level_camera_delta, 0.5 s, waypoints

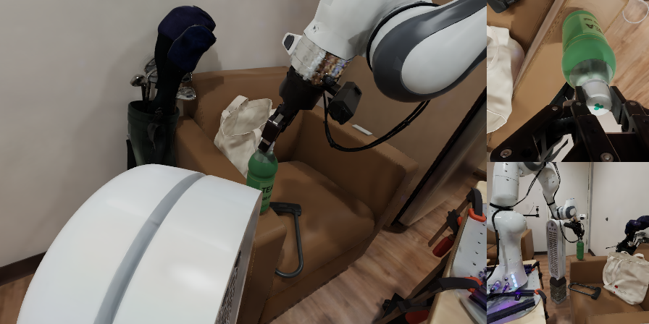R 79 273 450, -28 95 14, -47 -1 -88, 29. Camera 483, 6 59 80, 100 -9 0

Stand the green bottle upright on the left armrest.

R493507502500500501471
